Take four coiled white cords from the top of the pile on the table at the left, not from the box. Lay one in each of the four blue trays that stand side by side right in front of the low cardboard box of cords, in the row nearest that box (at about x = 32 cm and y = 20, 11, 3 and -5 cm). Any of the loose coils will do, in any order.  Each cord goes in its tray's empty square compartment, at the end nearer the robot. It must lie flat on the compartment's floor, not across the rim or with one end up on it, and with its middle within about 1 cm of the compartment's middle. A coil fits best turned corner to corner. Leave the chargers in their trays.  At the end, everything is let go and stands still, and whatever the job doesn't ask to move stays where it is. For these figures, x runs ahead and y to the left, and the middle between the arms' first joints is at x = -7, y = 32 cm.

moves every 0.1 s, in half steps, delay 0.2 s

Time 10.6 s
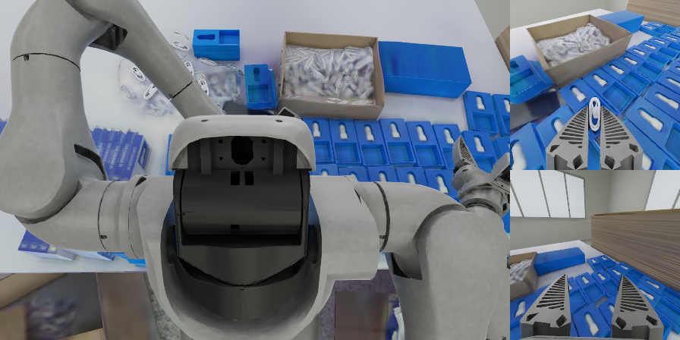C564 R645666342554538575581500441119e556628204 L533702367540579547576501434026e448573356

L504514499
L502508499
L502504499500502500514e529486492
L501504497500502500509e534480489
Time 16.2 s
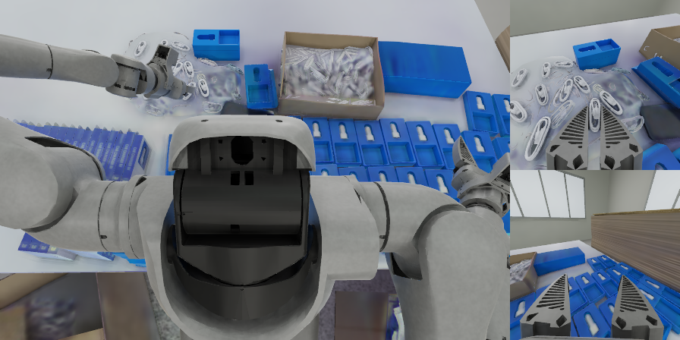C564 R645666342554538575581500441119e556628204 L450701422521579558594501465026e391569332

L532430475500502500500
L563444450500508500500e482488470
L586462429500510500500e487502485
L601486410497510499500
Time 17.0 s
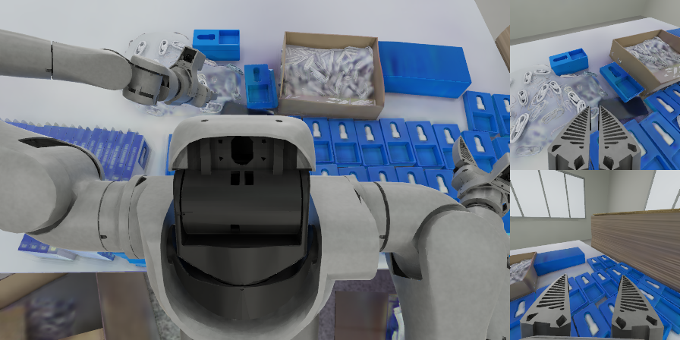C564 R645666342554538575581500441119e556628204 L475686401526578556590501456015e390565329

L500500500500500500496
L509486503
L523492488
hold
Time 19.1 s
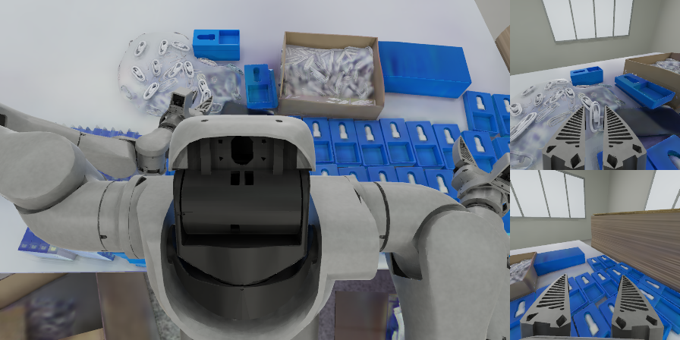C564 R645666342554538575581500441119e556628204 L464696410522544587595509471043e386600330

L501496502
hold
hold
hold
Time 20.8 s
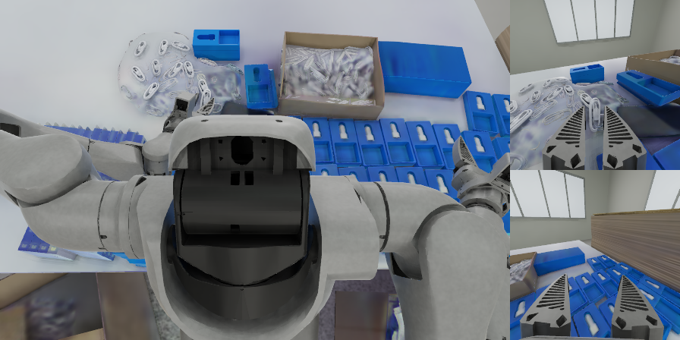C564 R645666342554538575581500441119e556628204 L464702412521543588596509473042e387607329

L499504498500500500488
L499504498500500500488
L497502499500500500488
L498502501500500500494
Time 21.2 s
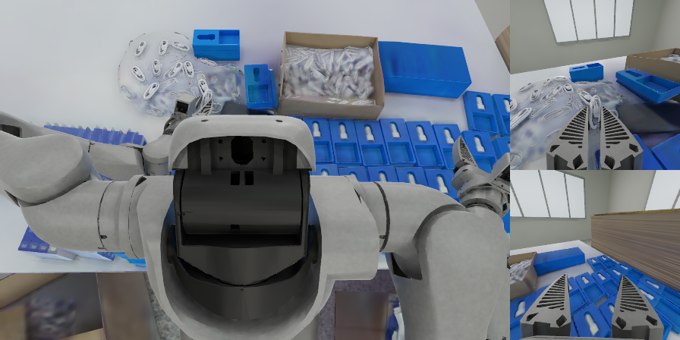C564 R645666342554538575581500441119e556628204 L465703411521543588596510472026e387608329

L498502501500500500494
L500484500498500501494
L500466500496500501504
L504458501482506504500
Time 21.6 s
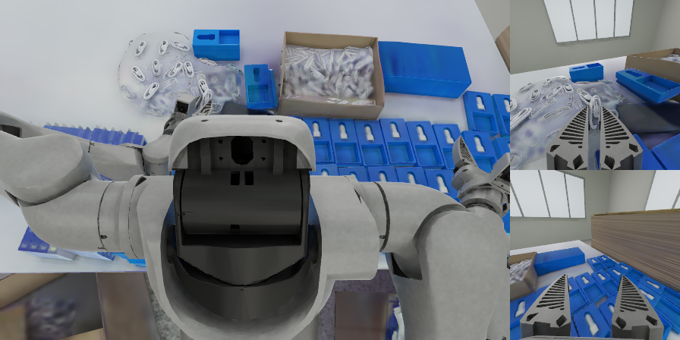C564 R645666342554538575581500441119e556628204 L464702411521543588596510472026e386607328

L506460500470512506500
L507448508470514506500e468412456
L505450509471514508500
L506460504469516508500
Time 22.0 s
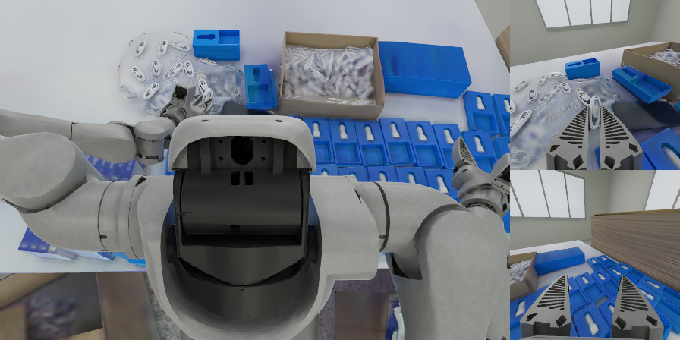C564 R645666342554538575581500441119e556628204 L466698409524558578594507466026e382595324

L509462503470516510500
L515460501470516512500
L523464494471520514500
L539466477473520513500
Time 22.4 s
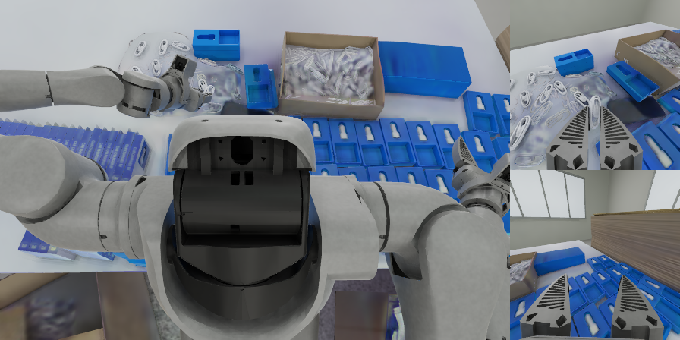C564 R645666342554538575581500441119e556628204 L467692408527576559589503455026e382580322

L553470462473518513500
L579480438484516509500
L597486424496512506500
L612496412498508501500
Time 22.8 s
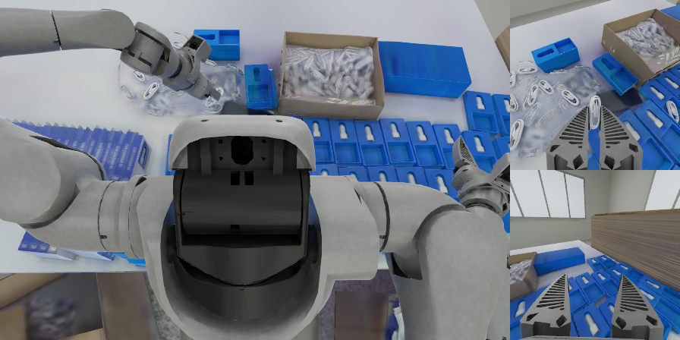C564 R645666342554538575581500441119e556628204 L476687401526588539583500445026e391568332

L620502416500508500500e561510556
L625510419500508500500e578516565
L624520417496508499500
L629520426498508501500
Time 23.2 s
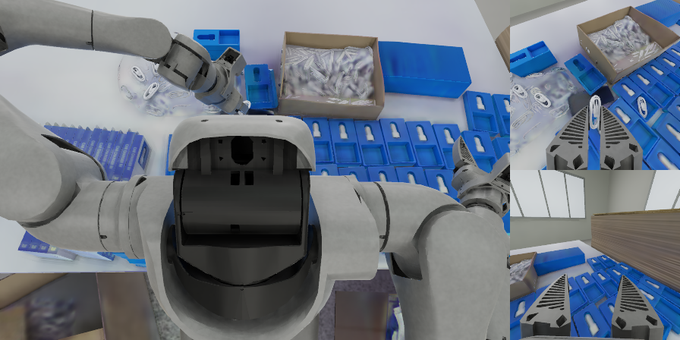C564 R645666342554538575581500441119e556628204 L497685386527589538580501441025e403566341

L634520433500508500500
L635524438498510501500
L635526443498510501500e644510528
L626528448500508500500e640510515
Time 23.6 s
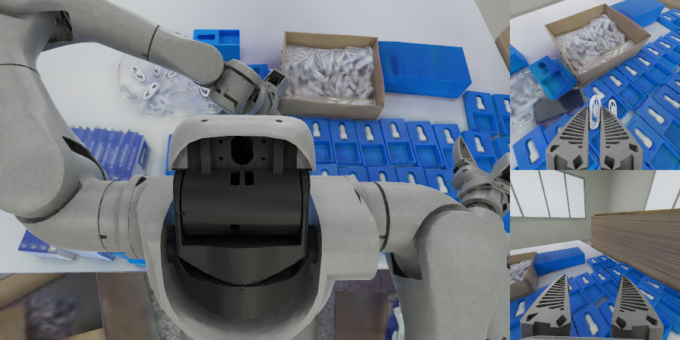C564 R645666342554538575581500441119e556628204 L523688373528589536578501437025e425569353

L616530451500506500500
L581532465
L549532475497504499500
L520518489e535488491
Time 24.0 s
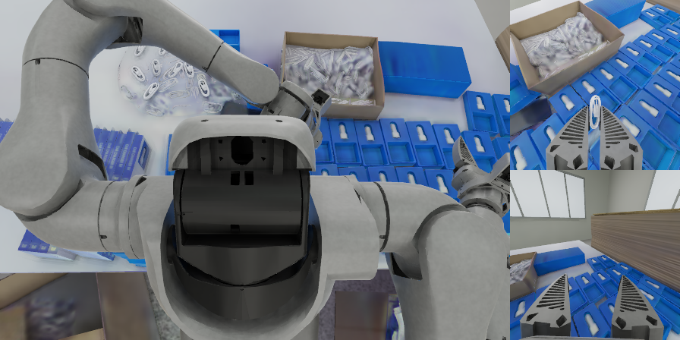C564 R645666342554538575581500441119e556628204 L546693365530589534575501433025e449572356

L509506495e522478491
L506492504
L504496501
hold
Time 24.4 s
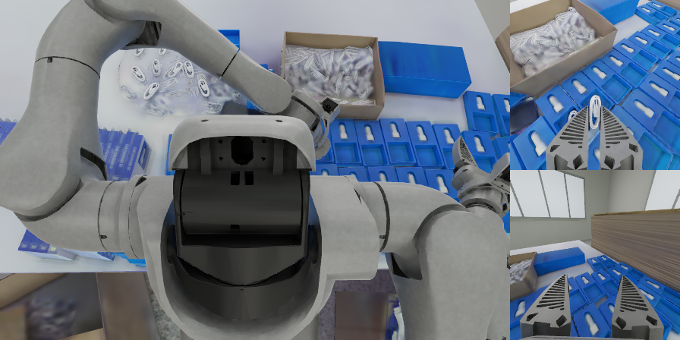C564 R645666342554538575581500441119e556628204 L550697363530589533574500432025e456572355

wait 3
L509506508500496500500
L516512516
L518520515500496500500e540488487
L516524511500496500500e547482482
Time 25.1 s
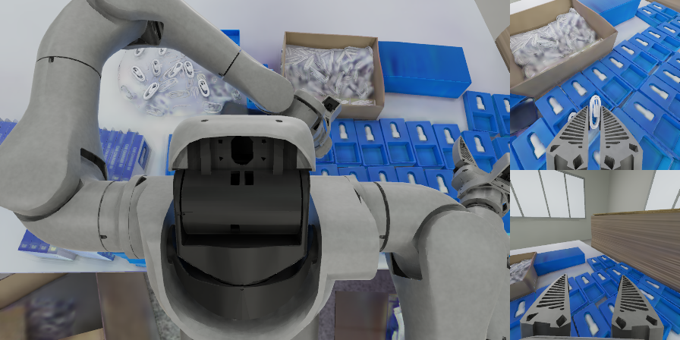C564 R645666342554538575581500441119e556628204 L552697364530589534575500433025e458572355

L513518513
L506522504
L500526500e528494489
L504524499e533490485
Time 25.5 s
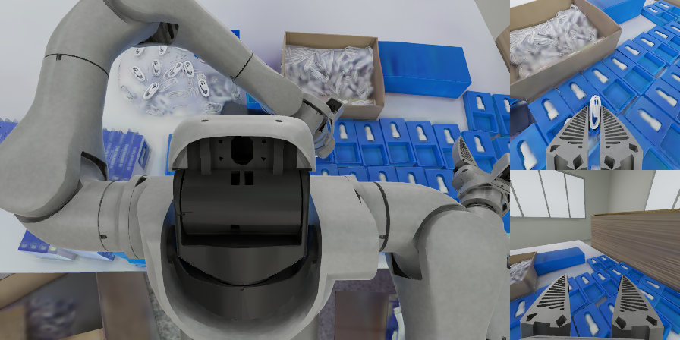C564 R645666342554538575581500441119e556628204 L554702366529589534576500435025e464571353

L503512503
L503508501
L500506500501500502514
L500504500500500500510e517486488
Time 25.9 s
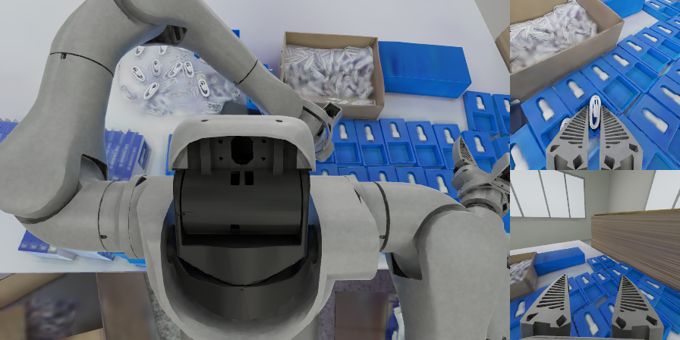C564 R645666342554538575581500441119e556628204 L554706366529589534576500435025e468570351

L497504499500500500506e513486489
L501496502
hold
hold
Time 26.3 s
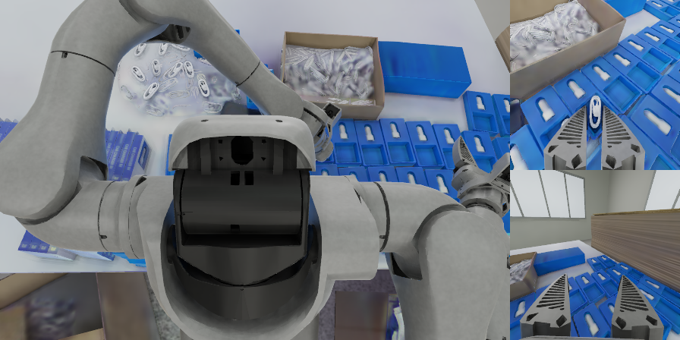C564 R645666342554538575581500441119e556628204 L554706366529589535576500435035e470569350

hold
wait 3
L500484500
L500466500
L487442506500496500500
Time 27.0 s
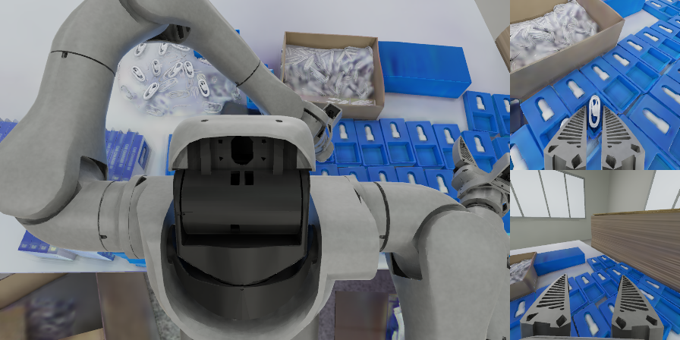C564 R645666342554538575581500441119e556628204 L554706366529589535576500435035e470568350

L474426511500492500500
L434434524504480499509
L399452533506470498509
L382468537505464496505
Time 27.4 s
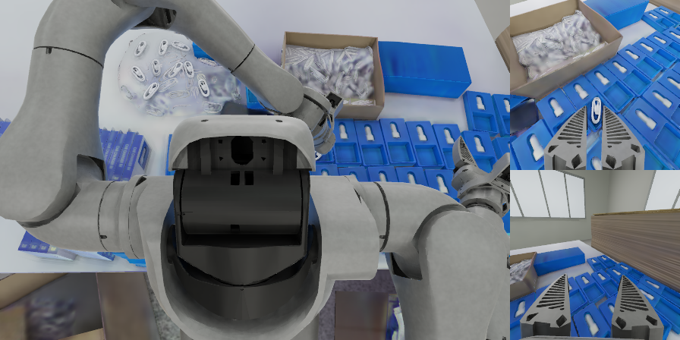C564 R645666342554538575581500441119e556628204 L550695367528589536579500439037e464561349

L378476540507462496500e446466495
L377482543507460496500e454468490
L381478548507460496500
L379482555508462497500
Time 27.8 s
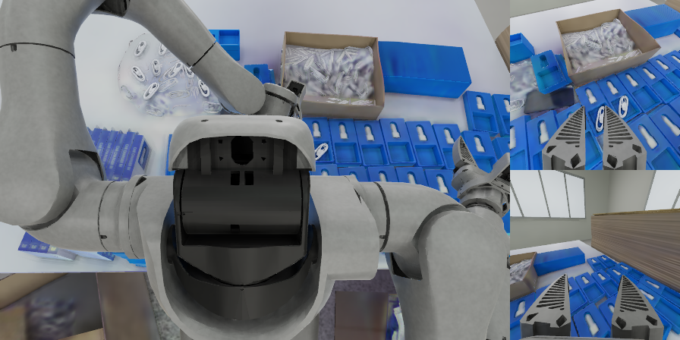C564 R645666342554538575581500441119e556628204 L527689373519587546592501460043e452555349

L379488561508462497500
L387490571509462497500e463486491
L391492578509464497500e468486492
L400496586508468499500
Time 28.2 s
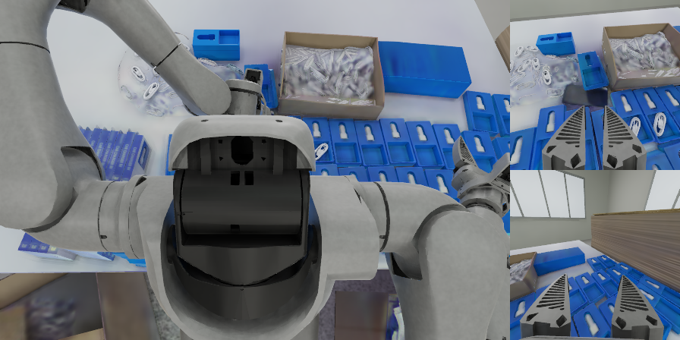C564 R645666342554538575581500441119e556628204 L501688384506584553599501486043e443552348

L402502593506468500500
L409508600506470498500
L411514601506472498500
L419520592504474501500
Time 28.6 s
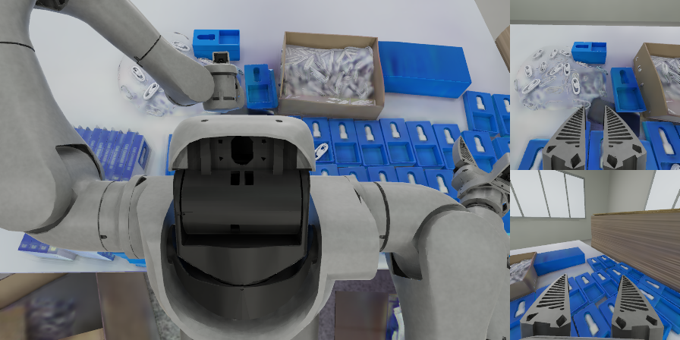C564 R645666342554538575581500441119e556628204 L480687402493581558600501510043e437552348

L426524581503476501500
L449526555502484499500
L469528533500490500500
L487520513
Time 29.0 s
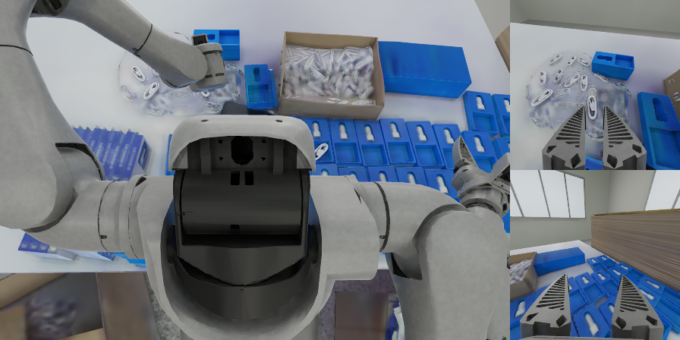C564 R645666342554538575581500441119e556628204 L465690420483579559596501527043e433556350

L498510501
L501504497
L502504499
L502504499
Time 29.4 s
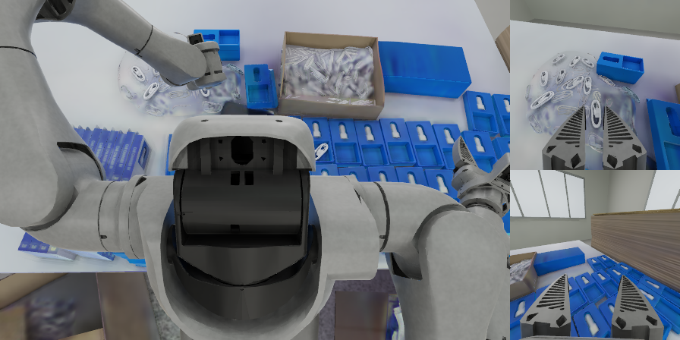C564 R645666342554538575581500441119e556628204 L462693423481579558595501530043e432559351

L502504499
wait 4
L499508504500498500500
L501518508500494500500
L501522508502494499500
L498522507502494499500
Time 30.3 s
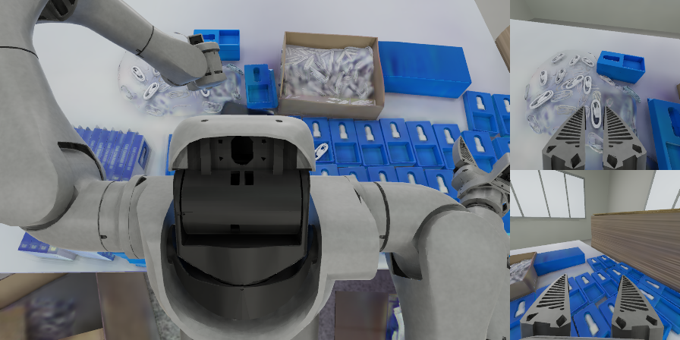C564 R645666342554538575581500441119e556628204 L462695423480579558595501531043e433560351

L497520505
L499518503
L501512502
L501508504
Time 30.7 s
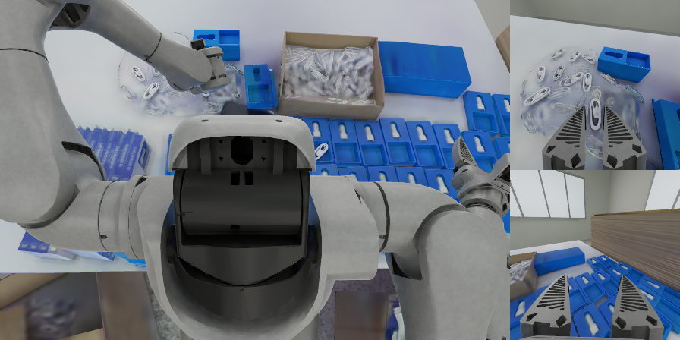C564 R645666342554538575581500441119e556628204 L462699424479579557594501533043e435564353

L499504504e492512503
L499502504e492510503
L499500503500500500494
L499498504500500500494
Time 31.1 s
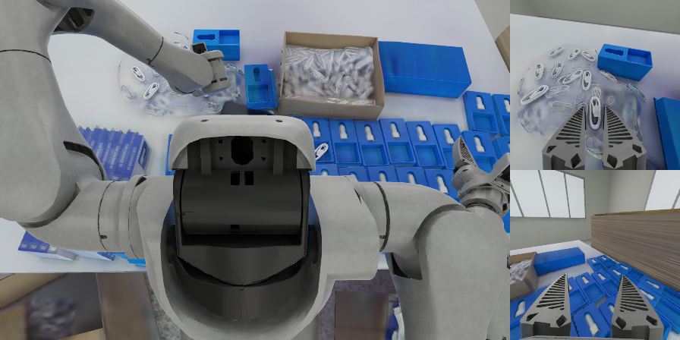C564 R645666342554538575581500441119e556628204 L462701424479579557594501533043e435566354

L499496504502500499488
L499496504502500499488
L501496504502500499488
L501498502500500500488
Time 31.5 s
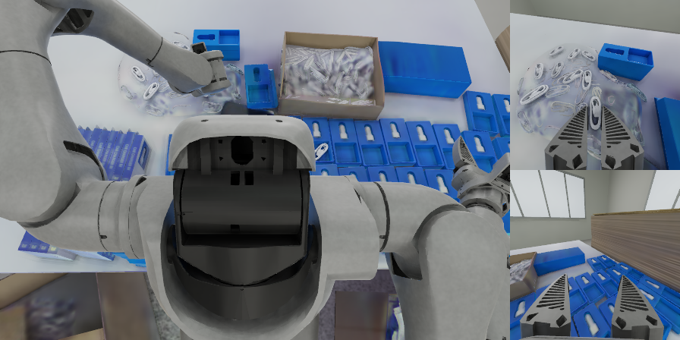C564 R645666342554538575581500441119e556628204 L462702424479579557594501534029e434567354

L499498503500500500494
L501482502500500500494
L500464500501500502494
L514444485500504500504
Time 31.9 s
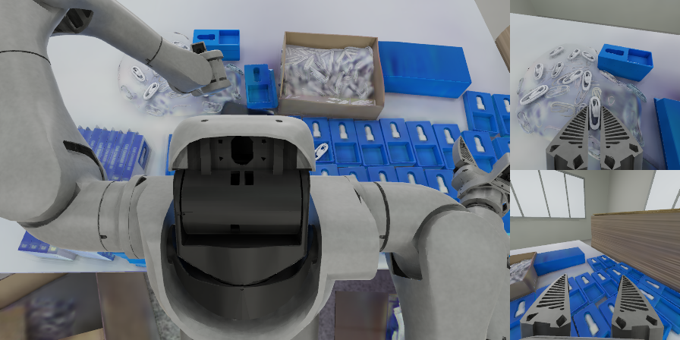C564 R645666342554538575581500441119e556628204 L462701424479579557594501534026e434566354

L525434468500506500500
L549446439500514500500
L571462415500520500500
L586478404500524500500
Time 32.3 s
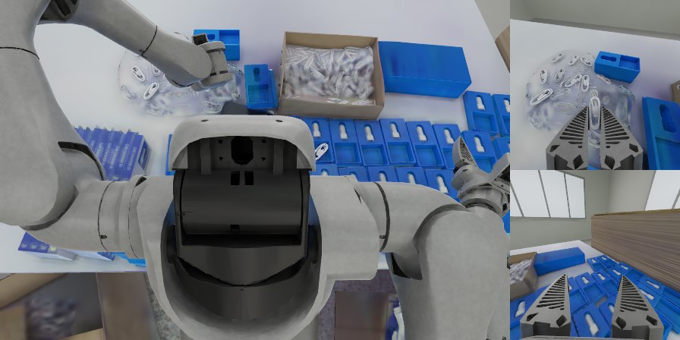C564 R645666342554538575581500441119e556628204 L466691419481579558595501530026e433559351

L592484402500526500500
L597492405500528500500
L601494410500530500500e582486492
L606500414501532502500e590488487
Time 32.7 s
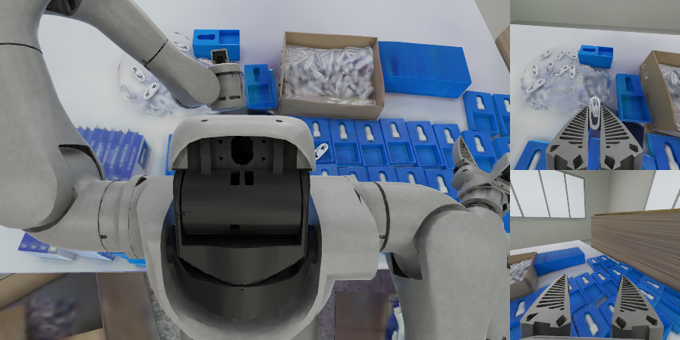C564 R645666342554538575581500441119e556628204 L483687401492579560599500514026e440554349

L610500419501534502500
L613506427501534502500
L618508431500534500500
L623512438500536500500
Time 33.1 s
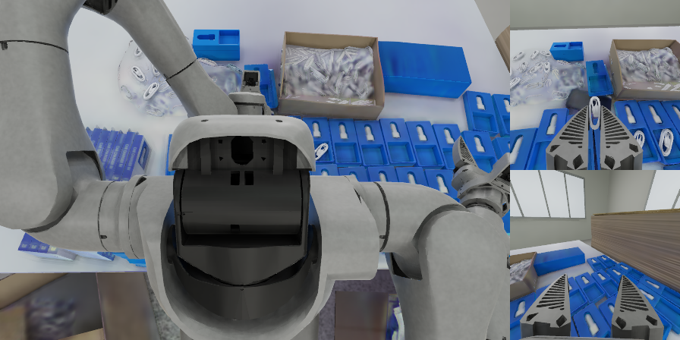C564 R645666342554538575581500441119e556628204 L506686384505579561600500491026e455553347

L623516445499538503500e570504477
L629518451499538503500e564506477
L627518458501536502500
L630520459500538500500
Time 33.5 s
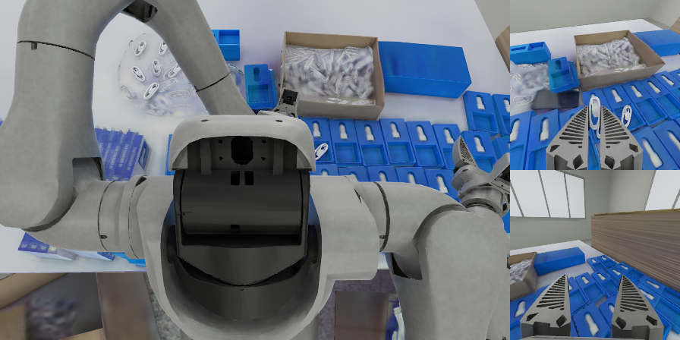C564 R645666342554538575581500441119e556628204 L531687373521579558594500466026e468554344

L629520457500538500500
L618522461501536502500
L609526462499532503500e530542501
L575530473498522501500e518544509
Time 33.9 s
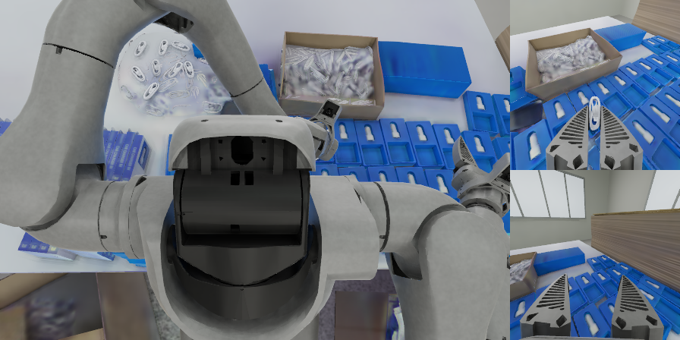C564 R645666342554538575581500441119e556628204 L557691366535579551583500444026e478558341

L539536483498512501500
L515522489498506501500
L506508492
L501504496
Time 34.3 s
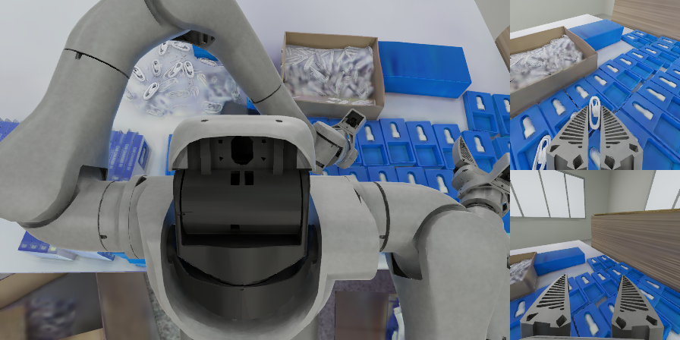C564 R645666342554538575581500441119e556628204 L570695362541579546574500433026e482564341

L501502497
L501502497
hold
hold
L508508506
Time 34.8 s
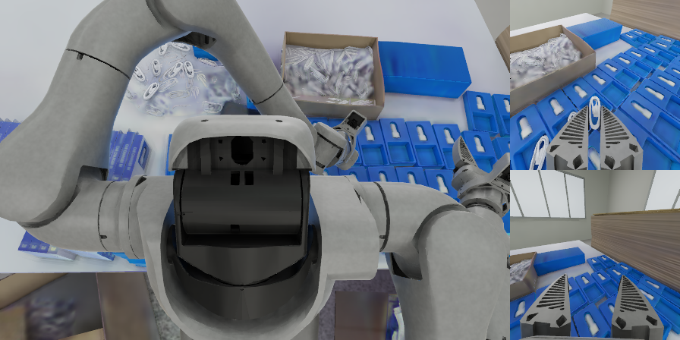C564 R645666342554538575581500441119e556628204 L571696361541579545574500433026e483565341

L515514514
L516522516
L515526512
L509528503e497540516
L504526499e492542520
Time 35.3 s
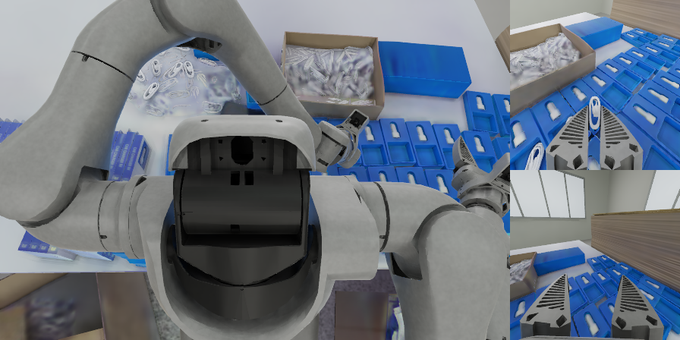C564 R645666342554538575581500441119e556628204 L574699364541579545574500433026e484567341

L496528499
L496526501
L499516503
L502508499e493522511
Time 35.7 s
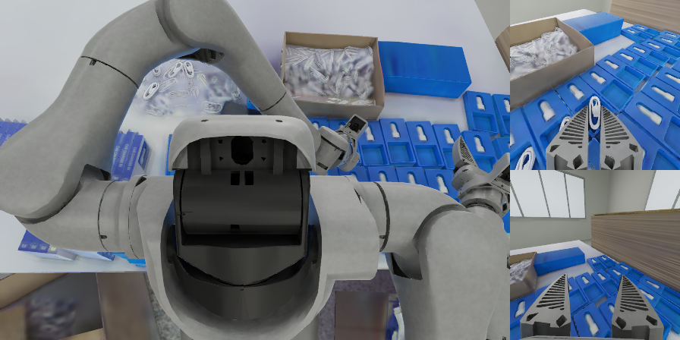C564 R645666342554538575581500441119e556628204 L574704364541579545574500432026e484574343

L503502501502500499514e489520512
L498504501500500500509
L499500503500500500505
hold
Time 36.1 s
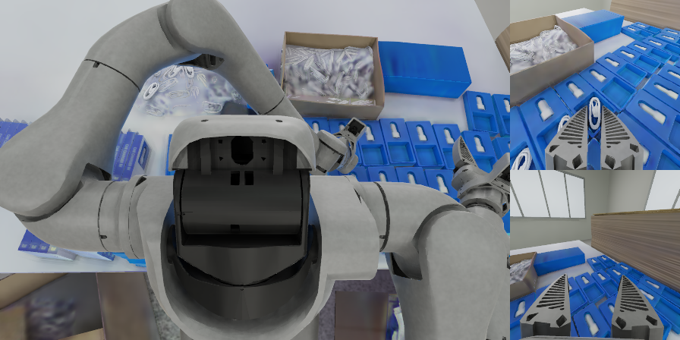C564 R645666342554538575581500441119e556628204 L575706364542579545573500432033e483577345

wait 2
L501480502
L501462502
L481440506500496500500
L464428512501494502500
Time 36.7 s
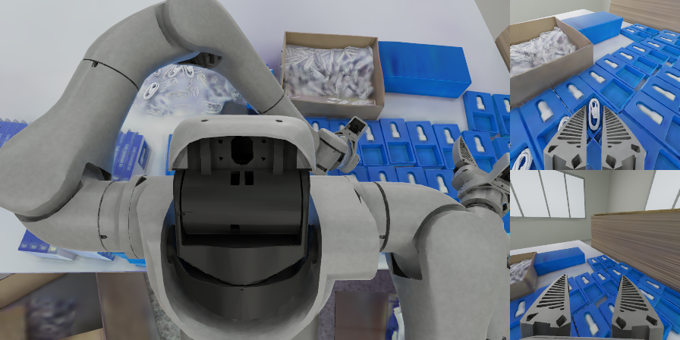C564 R645666342554538575581500441119e556628204 L575704363542579545573500432035e482575345

L420440525501486502509
L382460533501478502509
L363474537500474500505
L359482538500472500500
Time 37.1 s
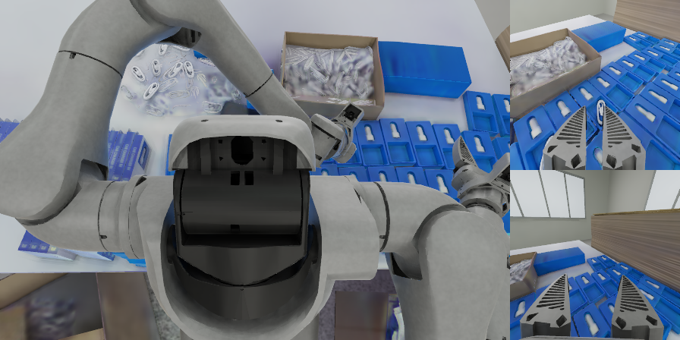C564 R645666342554538575581500441119e556628204 L565692365539579547577500436041e474566347

L360482540500472500500
L361480538502474499500e437458500
L362480541502474499500e439456493
L368480546501474497500
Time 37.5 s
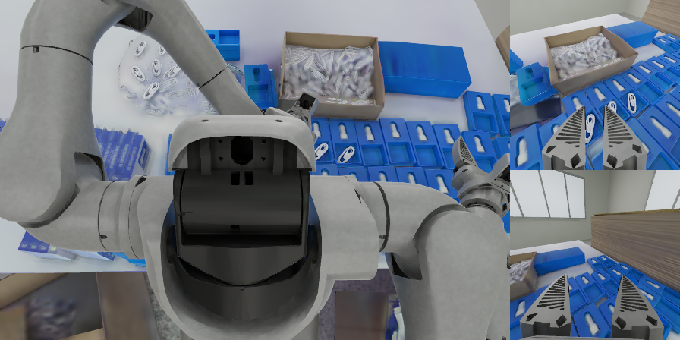C564 R645666342554538575581500441119e556628204 L536689372529580553587501451043e459560350

L368484552501474497500
L371484555501474497500
L375486562501474497500e432462478
L378488570501476497500e438460472
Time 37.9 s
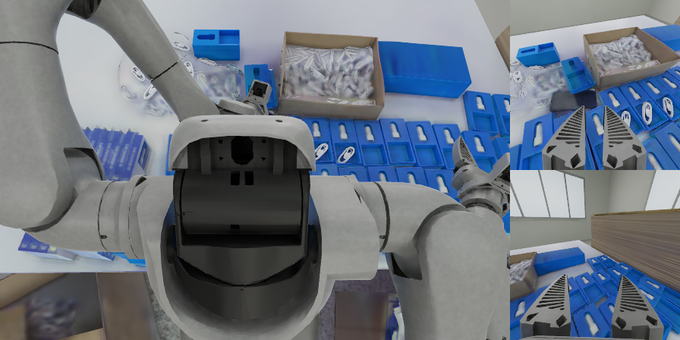C564 R645666342554538575581500441119e556628204 L508688380519580557594501467043e445554349

L378488578502476499500
L381492579502476499500
L383498585502478499500
L386500588502478499500
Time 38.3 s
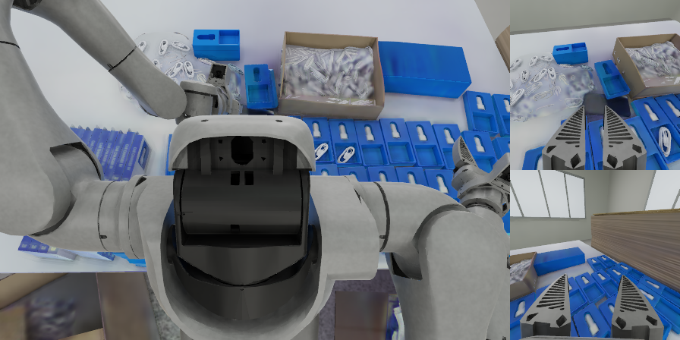C564 R645666342554538575581500441119e556628204 L483687394510579560598501482043e432548345

L387502592500478500500
L387504592499478498500e431518483
L385504593500478500500e427528484
L384508589500478500500
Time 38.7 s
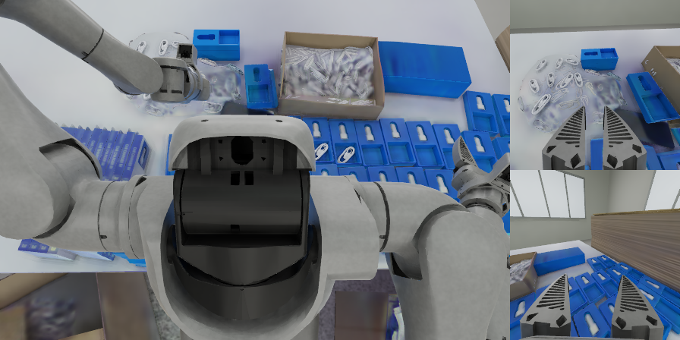C564 R645666342554538575581500441119e556628204 L460688412501579561600501497043e420548341

L385512586499478498500
L385514585499478498500e457540497
L393516578500480500500e458548501
L396522568498480501500
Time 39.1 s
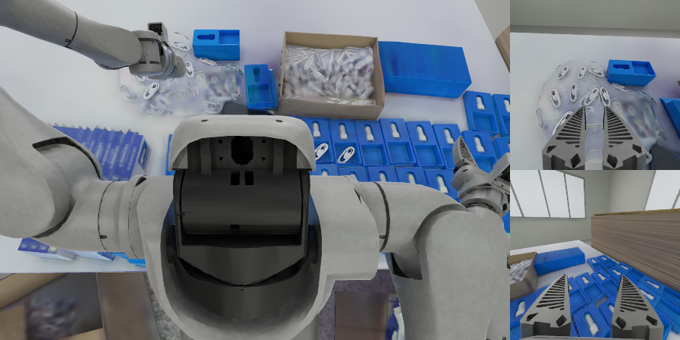C564 R645666342554538575581500441119e556628204 L438689431493579561599500511043e411553340

L425528546498486501500
L456528527498492501500e491534511
L484520509e491524505
L489514497
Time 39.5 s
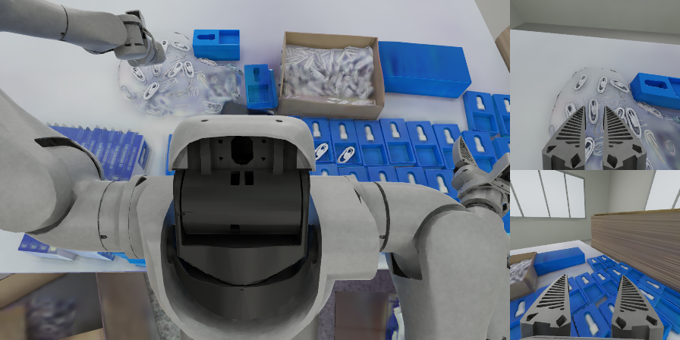C564 R645666342554538575581500441119e556628204 L421692444486579560598501521043e406560341

L494506496
hold
hold
L497508505
